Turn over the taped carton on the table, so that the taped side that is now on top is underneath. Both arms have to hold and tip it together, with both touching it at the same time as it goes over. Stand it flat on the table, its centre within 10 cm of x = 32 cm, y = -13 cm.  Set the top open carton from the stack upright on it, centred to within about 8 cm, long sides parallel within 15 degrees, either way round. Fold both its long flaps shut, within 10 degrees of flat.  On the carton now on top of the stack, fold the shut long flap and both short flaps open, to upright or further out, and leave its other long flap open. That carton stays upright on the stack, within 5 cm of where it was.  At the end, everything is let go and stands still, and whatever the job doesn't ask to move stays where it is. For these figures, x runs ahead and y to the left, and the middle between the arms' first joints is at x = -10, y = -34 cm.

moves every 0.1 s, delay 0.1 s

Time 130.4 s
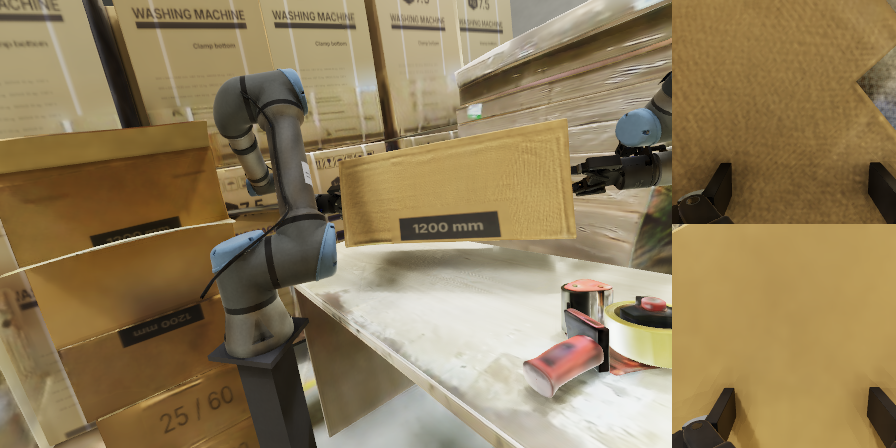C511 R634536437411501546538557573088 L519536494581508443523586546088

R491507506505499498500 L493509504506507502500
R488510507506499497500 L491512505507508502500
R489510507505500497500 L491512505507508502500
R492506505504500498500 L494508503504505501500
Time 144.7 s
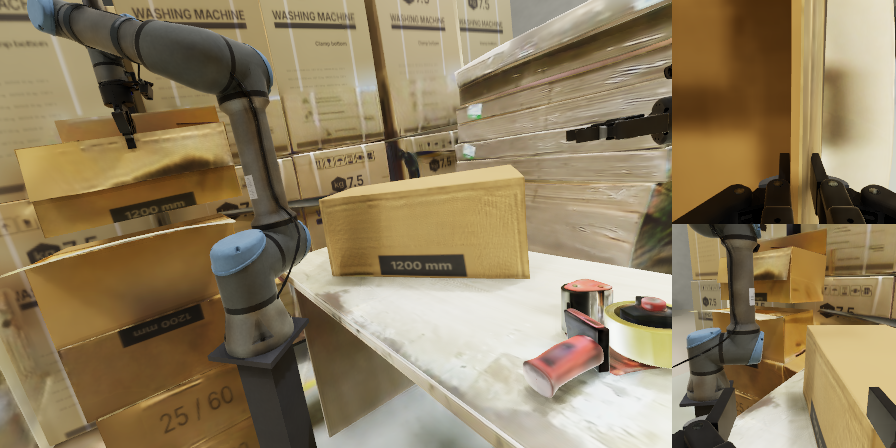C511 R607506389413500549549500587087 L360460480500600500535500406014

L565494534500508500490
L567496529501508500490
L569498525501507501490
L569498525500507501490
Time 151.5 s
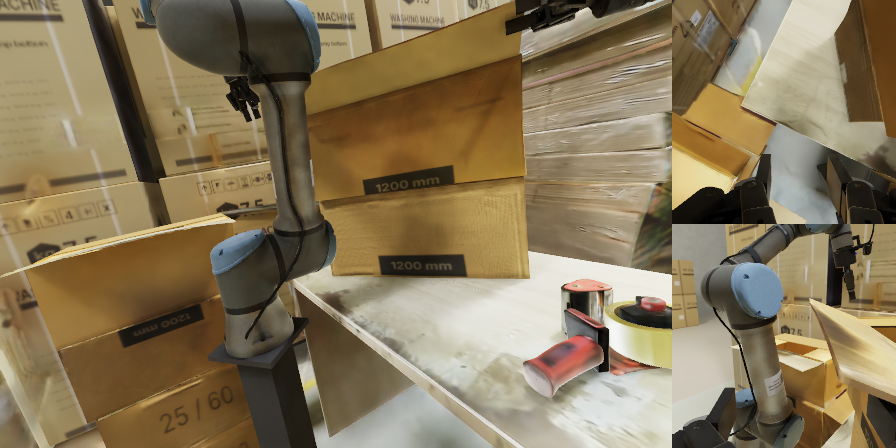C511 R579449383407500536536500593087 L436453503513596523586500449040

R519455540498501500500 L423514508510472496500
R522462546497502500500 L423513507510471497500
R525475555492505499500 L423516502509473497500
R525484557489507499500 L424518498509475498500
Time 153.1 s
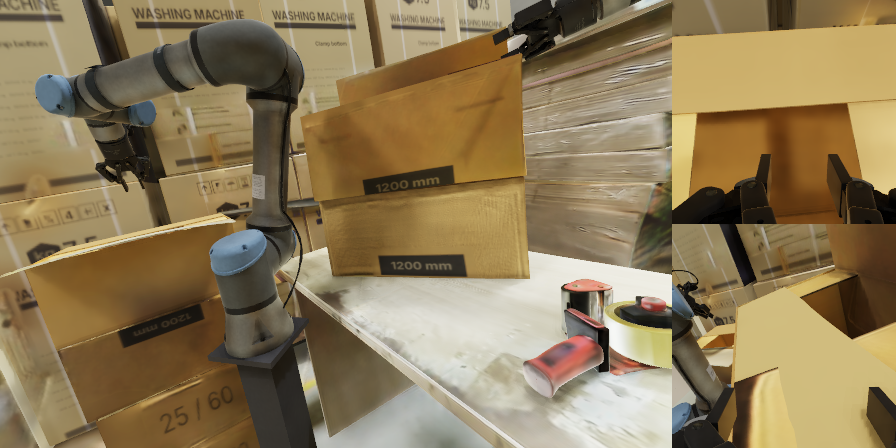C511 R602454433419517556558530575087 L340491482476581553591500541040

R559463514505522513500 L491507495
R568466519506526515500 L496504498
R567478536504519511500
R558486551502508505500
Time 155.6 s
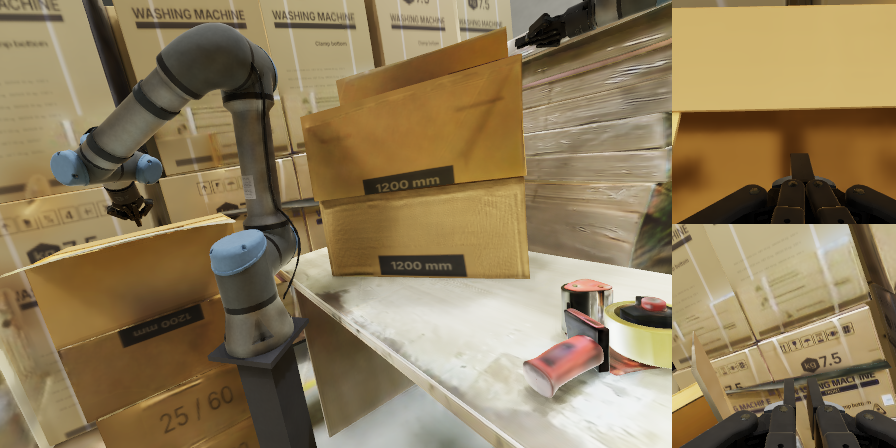C511 R648437492437500578572537558003 L329524494471576558589500545000

R469501515 L484537534
R469500515 L484533531
R474499501 L487525526
R480498487499499499500 L488519524
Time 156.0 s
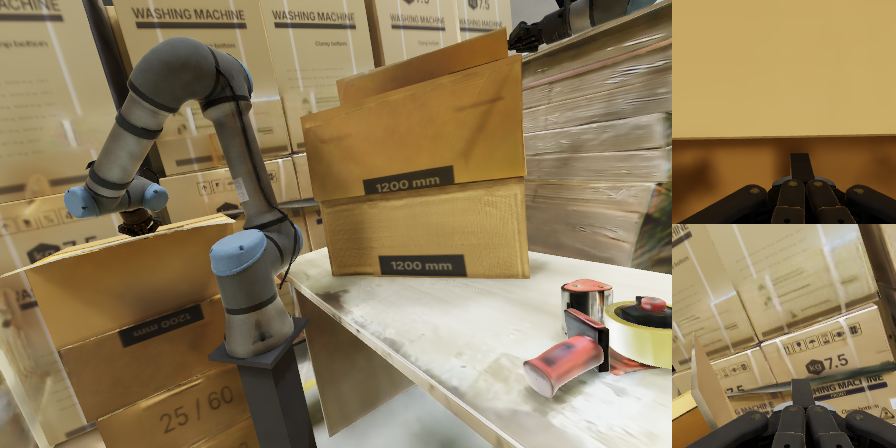C511 R637437496437500578572537558000 L324537505471576558589500545000

R485497476498498498500 L493501514
R486496475498498498500 L496486507
R487498474498498498500 L498467503
R488499474498497499500 L496458506
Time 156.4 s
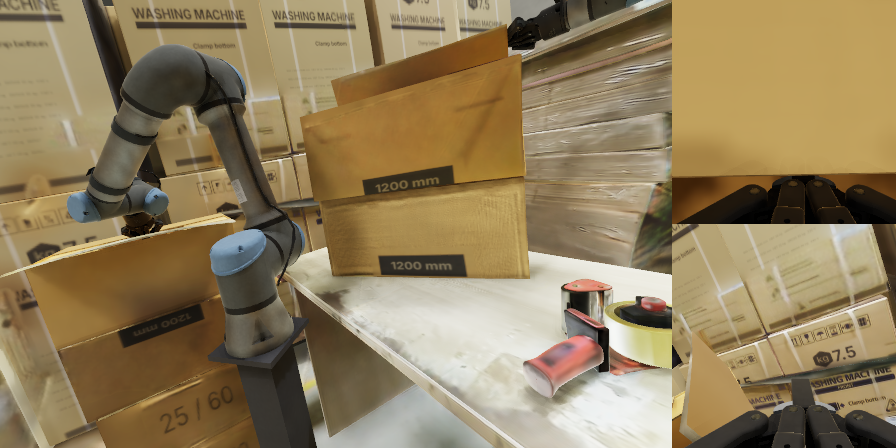C511 R633436488436503576572537559000 L322536509471576558589500545000

R487503470498496498500 L493450513
R484507465497495497500 L491448518
R483516461497495496500 L488450525
R483521462497495496500 L486453529
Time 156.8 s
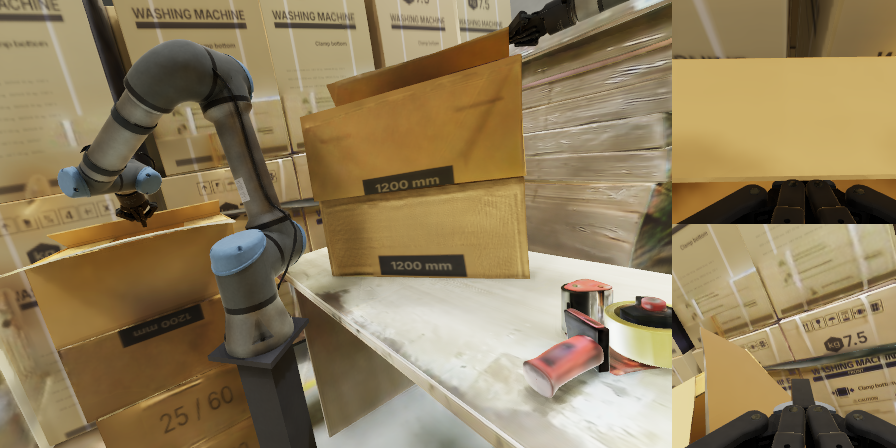C511 R628438477432507573570537561000 L319519513471576558589500545000

R486530466497495497500 L481457539
R487533470497495497500 L477458546
R492534479497495497500 L473470555
R494532484498496497500 L471479560
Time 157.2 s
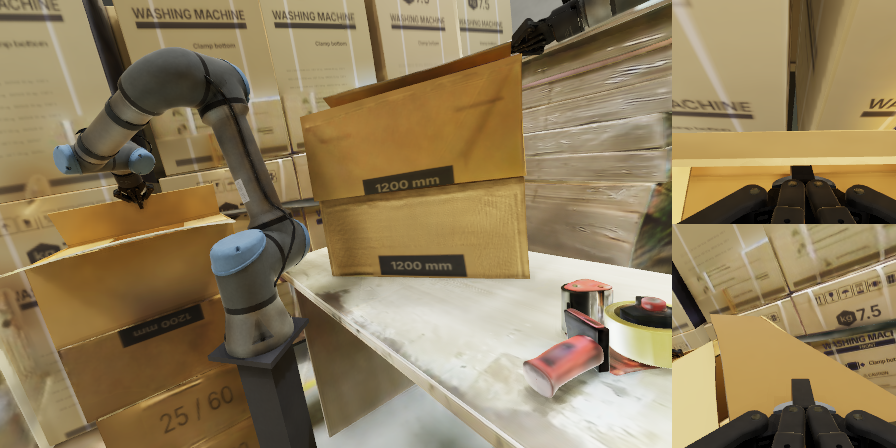C511 R623451464428514568567537564000 L311502530471576558589500545000

R499522490498497498500 L479499550501506500500
R501515492498498498500 L488509536501512500500
R510492482500500498500 L508520505502525499500
R518477471502502498500 L521520483503534499500
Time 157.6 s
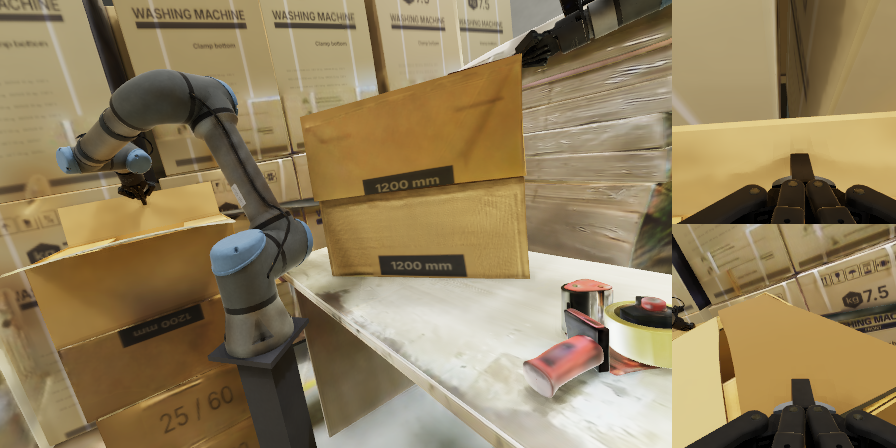C511 R623456461426517565566537565000 L306503544477576561594500535000

R528468450505504497500 L532522467504540499500
R531473438507505497500 L533519468504539500500
R531478436507506497500 L532519468503538500500
R527481443506506497500 L531519468503538499500
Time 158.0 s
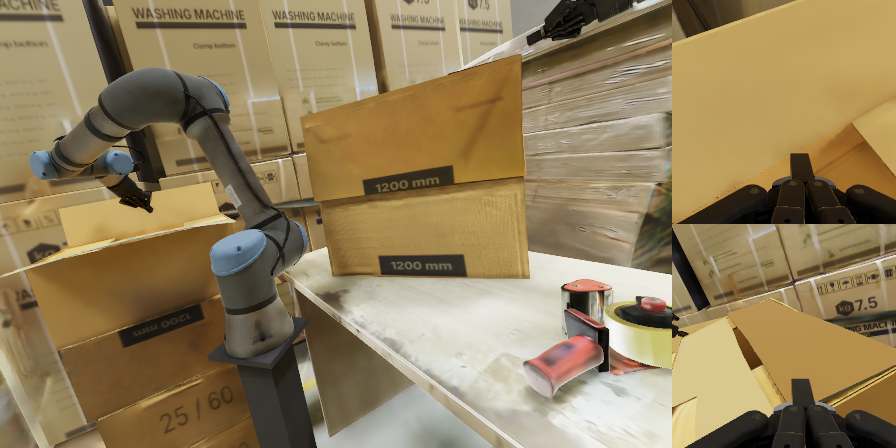C511 R633446440431515571571530564000 L318513532515573567598497482000

R519487461504504497500 L530519468504538499500
R512491473503502498500 L530522468504539499500
R505497489 L531522467504539500500
R503498496 L531522466503539500500
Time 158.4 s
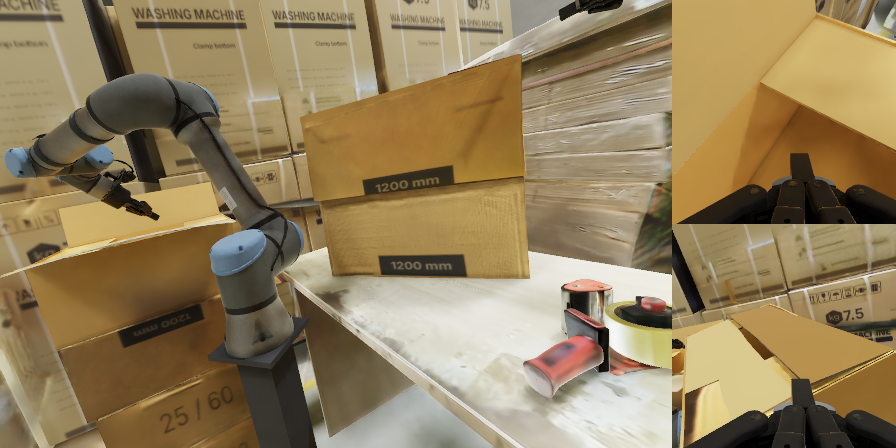C511 R639442428434514574574525562000 L330520520547569555577498437000

L532524470503536499500
L533525474503534499500
L537528494502521500500
L539530510501509500500
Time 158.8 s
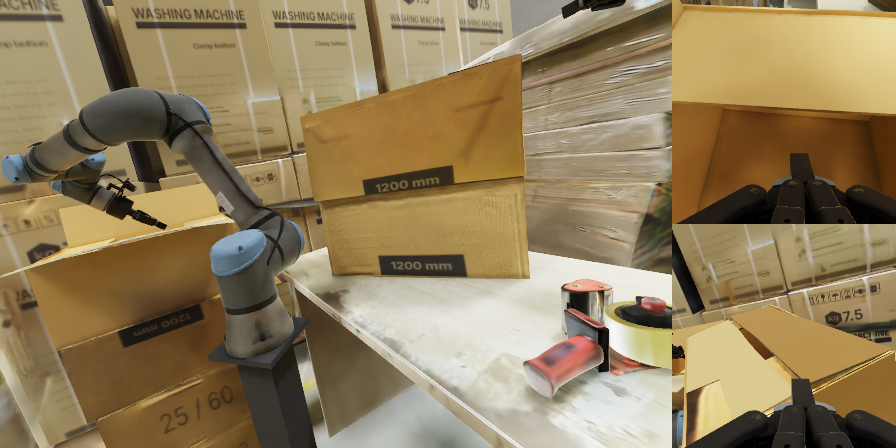C511 R639442428434514574574525562000 L340528511565567536548500412000

L536529519
L531525516
L523513512
L519504510
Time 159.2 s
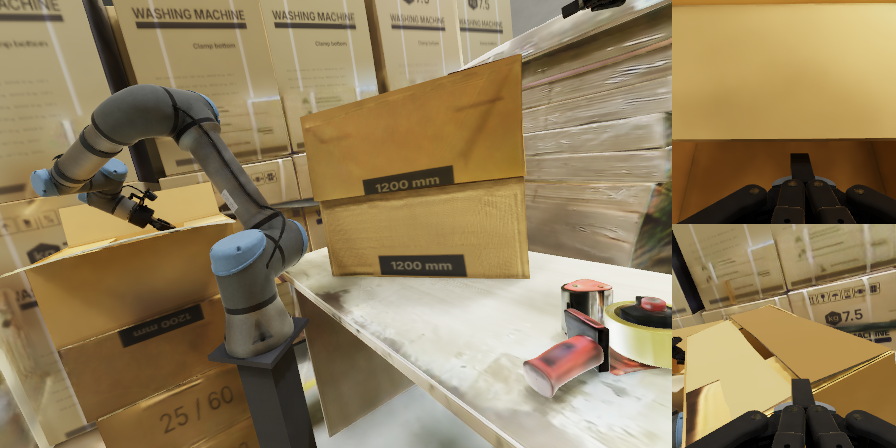C511 R639442428434514574574525562000 L354540517567567533545500411000

L510487506
L505479503
L506462503
L510452506
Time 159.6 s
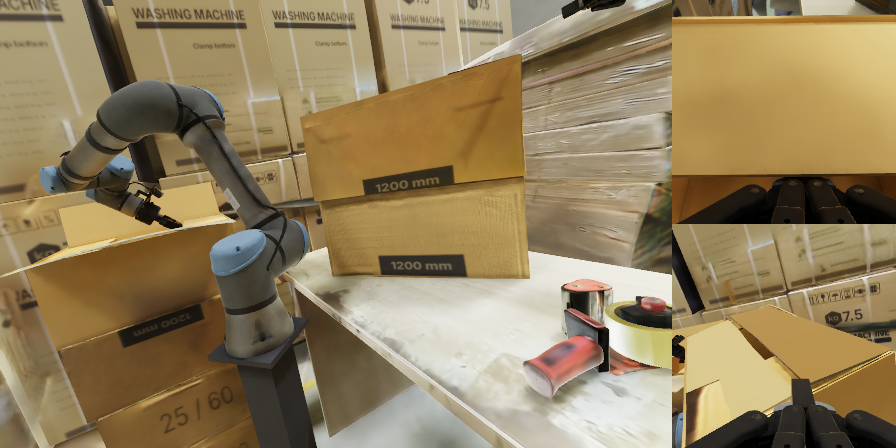C511 R639442428434514574574525562000 L356535518567567533545500411000

L518446510
L522449512
L532451516
L538450520
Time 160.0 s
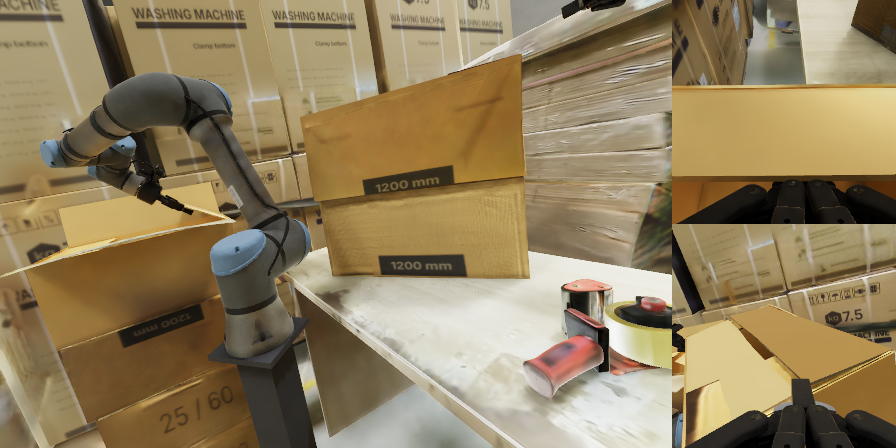C511 R639442428434514574574525562000 L363517522567567533545500411000

L548458525
L554466528
L555484528
L551494526
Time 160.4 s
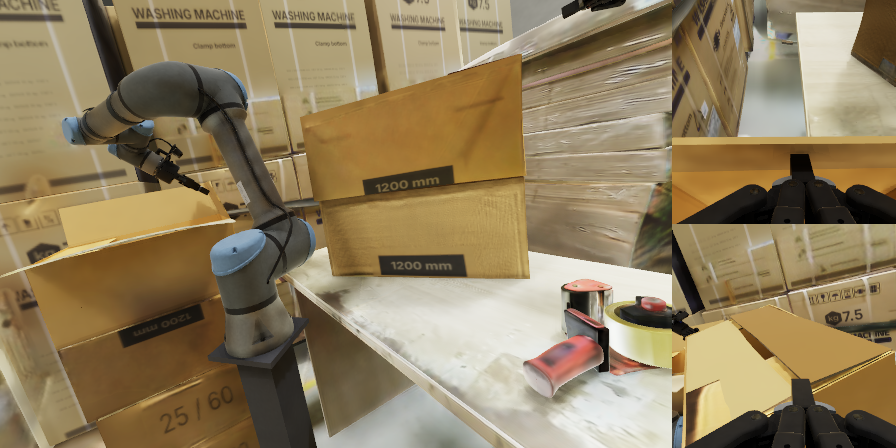C511 R639442428434514574574525562000 L383502532567567533545500411000

L536502518
L525502512
L510501505
L505500503
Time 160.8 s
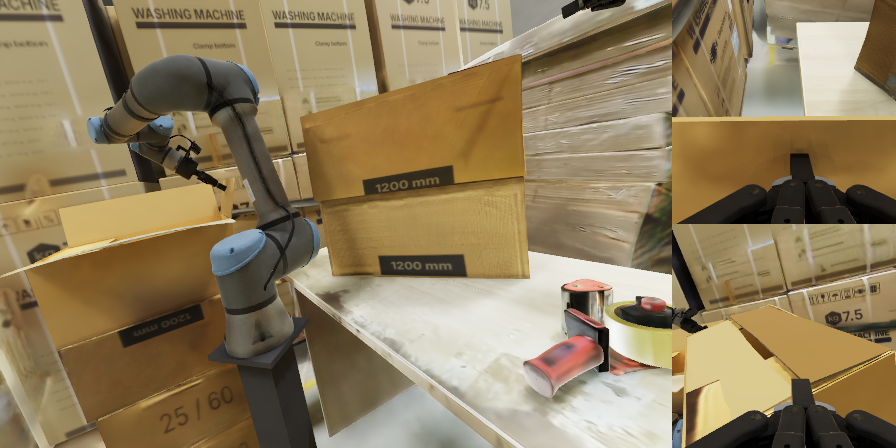C511 R639442428434514574574525562000 L393503537567567533545500411000

hold
hold
hold
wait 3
R500500500500500500540 L492502495498500505500
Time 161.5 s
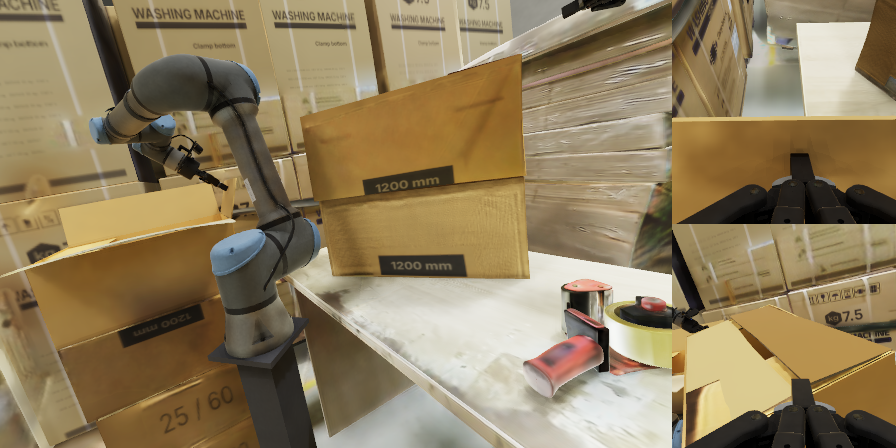C511 R639442428434514574574525562000 L393503537566567533545500411000

R500500500500500500540 L484504491496500509500
R500500500500500500540 L462511480490500519500
R500500500500500500540 L447515473487500526500
R500500500500500500540 L433519466484499532500
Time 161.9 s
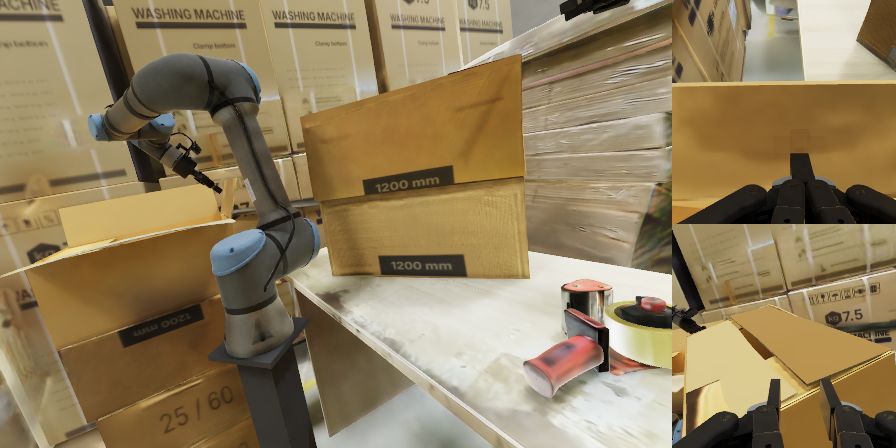C511 R639442428434514574574525562036 L385506533555579528544500410000

R500500500500500500540 L432519465483499533500
R500500500500500500532 L431520464482499534500
R500500500500500500518 L432520465482500534500
R500500500500500500505 L432520464483500533500
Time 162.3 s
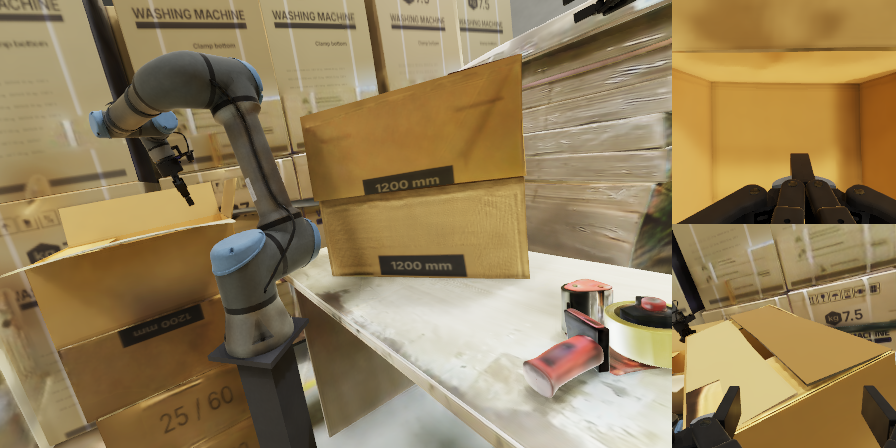C511 R639442428434514574574525562087 L357514519511599506545500411000

L431519464483500533500
L432518464483500533500
L432518465483500534500
L432520465482500533500
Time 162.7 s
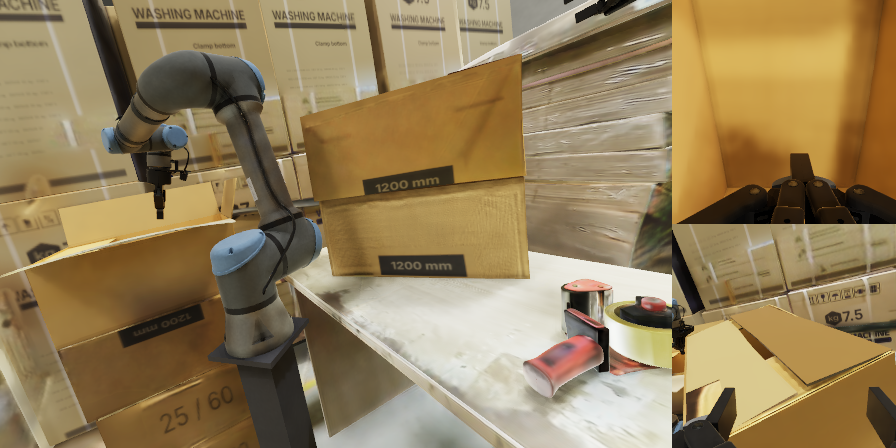C511 R639442428434514574574525562087 L334519507473595487545501411000

L432520464482500533500
L441524469487500524500
L450529473492500515500
L460532479497500505500
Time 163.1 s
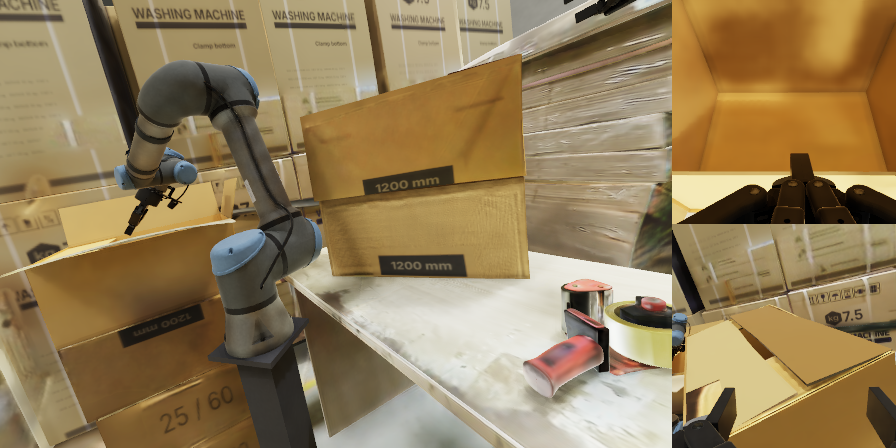C511 R639442428434514574574525562087 L311527496441575471545501411000

L466533481
L472532484
L474531485
L483512490
